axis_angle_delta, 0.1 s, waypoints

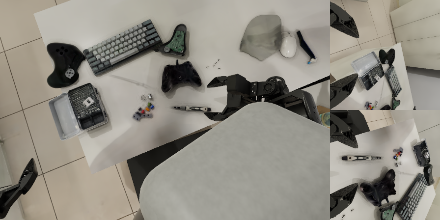R 276 -141 53, 28 59 -76, 90 -44 -1, 92. L 269 453 195, 76 -28 -59, -36 -93 -1, 92. Camera 165 45 833, 15 -5 -99, -31 -95 0

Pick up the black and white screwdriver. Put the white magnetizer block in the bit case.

right position: -1.2 3.1 -0.8; rotation: -0.11 -0.09 0.99 5.0
